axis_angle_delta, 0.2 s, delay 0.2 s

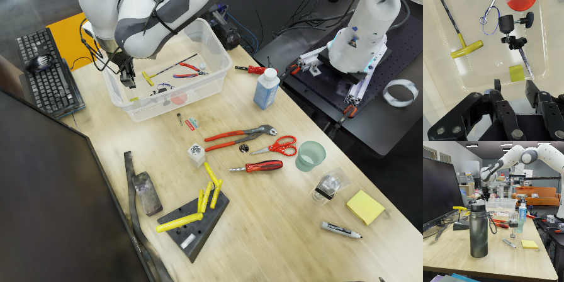R 639 -396 117, -3 -7 -100, 53 84 -8, 39. Camera 824 214 786, -30 -36 -88, -75 66 -2

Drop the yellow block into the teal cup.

position: 1.4 0.6 0.2; rotation: 0.15 -0.30 0.94 15.4; gripper: 3.9
